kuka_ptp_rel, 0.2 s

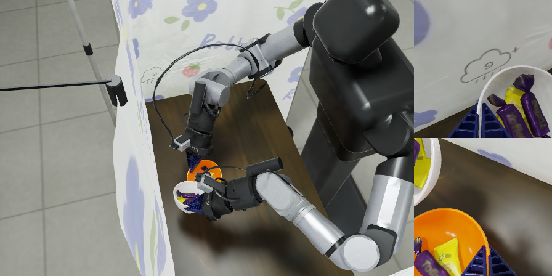R joints -43 -28 25 -93 -51 71 -83, 480 -29 145, 39 53 -75, 57 -78 -25, 4. L joints -48 59 -54 -118 10 57 33, 525 129 226, 84 -23 -49, -36 -91 -19, 5. Camera 574 544 1282, -13 -51 -85, -97 26 0

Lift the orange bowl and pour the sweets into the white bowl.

R: PTP_REL {A1 -1.20, A2 0.44, A3 0.13, A4 1.61, A5 -0.83, A6 0.43, A7 -1.05}
R: GRIP(0.0)
L: PTP_REL {A1 0.31, A2 -0.34, A3 -0.46, A4 -0.97, A5 -2.11, A6 1.30, A7 0.08}
L: GRIP(0.0)
